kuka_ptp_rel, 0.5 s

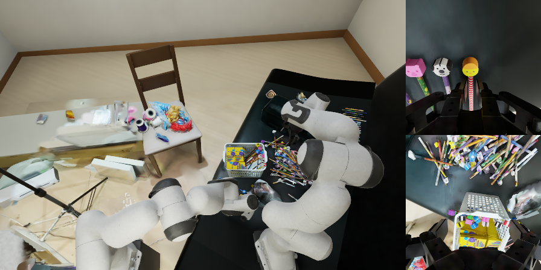R joints -43 9 22 -127 12 129 15, 501 -519 303, 0 24 -97, -100 -2 0, 85. L joints -75 60 4 -92 21 139 -5, 232 -184 -2, 22 27 -94, -77 64 1, 15. Camera -155 -43 1369, 56 -2 -83, -7 -100 -3

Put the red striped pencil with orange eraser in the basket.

R: GRIP(84.7)
L: PTP_REL {A1 0.32, A2 -3.59, A3 -0.12, A4 -2.92, A5 -0.01, A6 -0.24, A7 0.43}
L: GRIP(0.3)
